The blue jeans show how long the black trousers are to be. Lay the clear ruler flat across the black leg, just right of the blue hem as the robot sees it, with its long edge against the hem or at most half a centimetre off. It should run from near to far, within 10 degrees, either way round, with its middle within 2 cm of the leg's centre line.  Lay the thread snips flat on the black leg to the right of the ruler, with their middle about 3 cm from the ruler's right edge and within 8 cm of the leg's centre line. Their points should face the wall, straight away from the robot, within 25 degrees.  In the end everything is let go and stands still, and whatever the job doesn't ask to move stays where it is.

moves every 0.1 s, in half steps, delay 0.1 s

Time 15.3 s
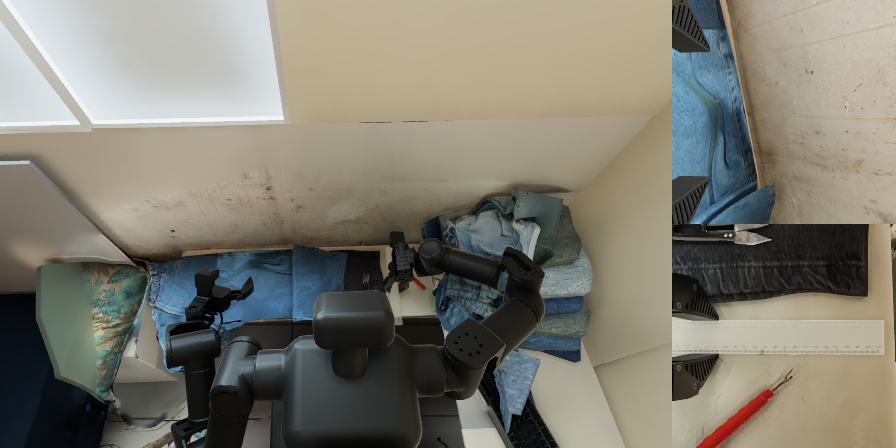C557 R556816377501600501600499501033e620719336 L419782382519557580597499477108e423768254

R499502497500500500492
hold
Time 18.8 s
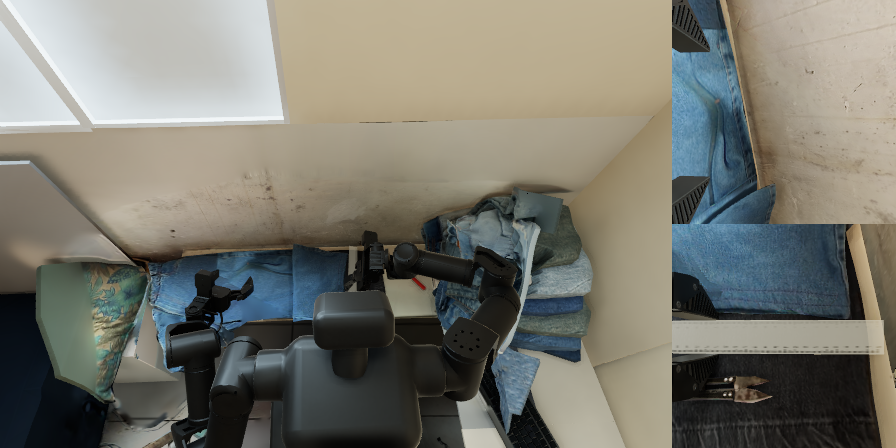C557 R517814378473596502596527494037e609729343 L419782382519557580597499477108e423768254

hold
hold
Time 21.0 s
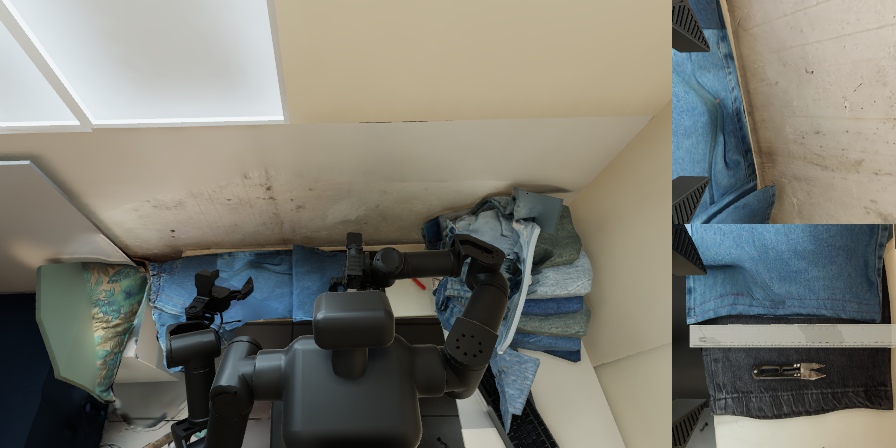C557 R516791361501600501600499494108e600722351 L419782382519557580597499477108e423768254

hold
hold
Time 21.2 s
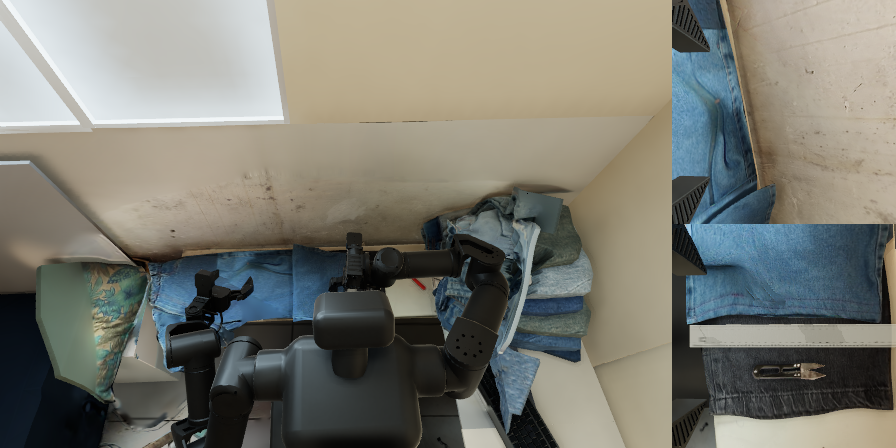C557 R516791361501600501600499494108e600722351 L419782382519557580597499477108e423768254

hold
hold
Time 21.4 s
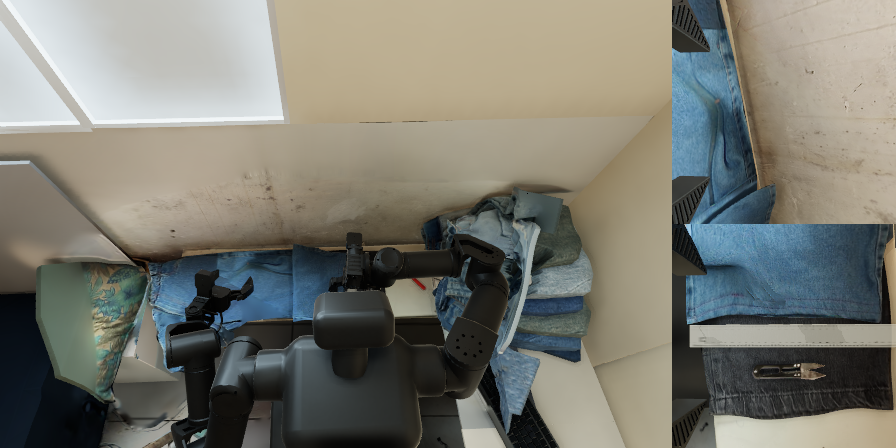C557 R516791361501600501600499494108e600722351 L419782382519557580597499477108e423768254

hold
hold
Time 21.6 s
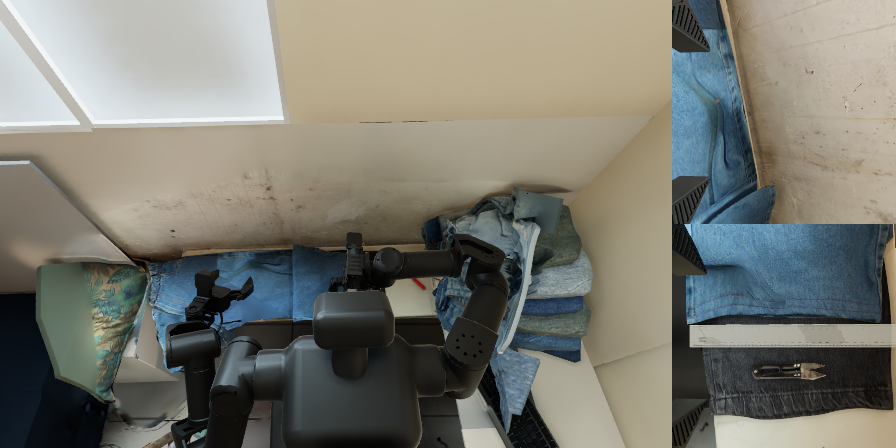C557 R516791361501600501600499494108e600722351 L419782382519557580597499477108e423768254

done
